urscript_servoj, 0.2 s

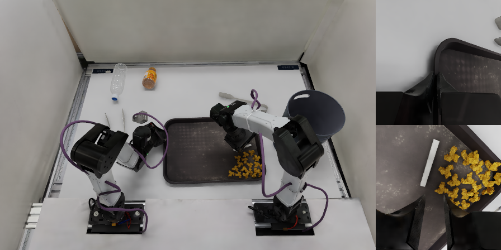R joints 37 104 70 -66 23 90, 246 -164 55, 12 -41 -91, -79 -59 16, 27. L joints -23 103 20 59 -3 -45, 344 142 21, 86 -30 -41, 2 -79 62, 7. Camera -179 21 945, 52 2 -86, 0 -100 -2
servoj([0.6460, 1.8154, 1.2265, -1.1437, 0.4056, 1.5637]) # right
rq_move(175) # right
servoj([-0.3997, 1.7986, 0.3429, 1.0263, -0.0570, -0.7771]) # left
rq_move(233) # left

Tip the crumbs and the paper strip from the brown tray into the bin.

servoj([0.7464, 1.8003, 1.2374, -1.1882, 0.4641, 1.3946]) # right
servoj([-0.3971, 1.8126, 0.3444, 1.0276, -0.0481, -0.7692]) # left
rq_move(255) # left
